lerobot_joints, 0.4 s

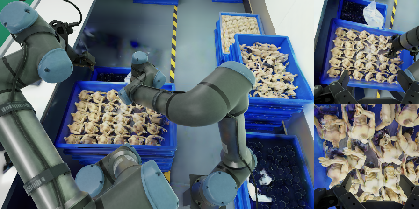R joints -43 -118 -99 -54 102 144, 474 139 647, -17 13 -98, -97 13 19, 87. L joints -51 -62 -101 -97 77 26, 367 301 1031, 29 -7 -95, 18 -98 13, 87. Camera -92 -14 1600, 50 2 -87, 5 -100 0
{"right_j1.pos": -43.5, "right_j2.pos": -118.3, "right_j3.pos": -99.1, "right_j4.pos": -53.9, "right_j5.pos": 102.1, "right_j6.pos": 143.7, "right_grip.pos": 99, "left_j1.pos": -50.7, "left_j2.pos": -61.5, "left_j3.pos": -101.0, "left_j4.pos": -96.6, "left_j5.pos": 76.5, "left_j6.pos": 25.8, "left_grip.pos": 99}

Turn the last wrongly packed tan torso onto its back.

{"right_j1.pos": -50.6, "right_j2.pos": -111.7, "right_j3.pos": -113.8, "right_j4.pos": -50.0, "right_j5.pos": 105.5, "right_j6.pos": 125.3, "right_grip.pos": 100, "left_j1.pos": -50.7, "left_j2.pos": -61.5, "left_j3.pos": -101.0, "left_j4.pos": -96.6, "left_j5.pos": 76.5, "left_j6.pos": 25.8, "left_grip.pos": 99}
